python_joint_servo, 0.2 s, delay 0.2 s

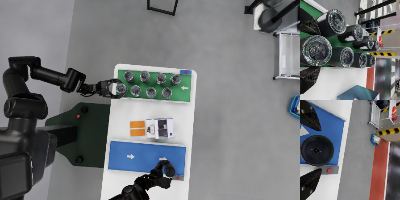R joints -61 -16 56 -57 -69 41 -27, 710 -83 100, 69 13 -71, 20 -98 1, 91. L joints 51 35 24 -137 53 26 26, 343 405 99, 80 18 -58, 22 -98 0, 69. Camera 542 259 1283, -2 8 -100, 99 11 -1
right.servo_j([-1.065, -0.272, 0.981, -1.002, -1.202, 0.712, -0.474])
right.gripper.move(0.091)
left.servo_j([0.892, 0.602, 0.423, -2.384, 0.932, 0.457, 0.458])
left.gripper.move(0.069)

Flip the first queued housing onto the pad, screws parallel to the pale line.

right.servo_j([-1.018, -0.380, 0.872, -1.309, -1.384, 0.838, -0.669])
right.gripper.move(0.094)
left.servo_j([0.929, 0.606, 0.621, -2.528, 1.163, 0.573, 0.511])
left.gripper.move(0.029)
